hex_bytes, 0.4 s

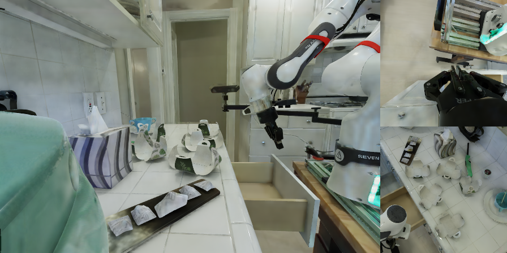R 369 252 740, 38 92 -12, -6 -11 -99, 12. Camera 450, -1 21 98, 100 2 0

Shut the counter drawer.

7FA8067FC7F1803804DDD
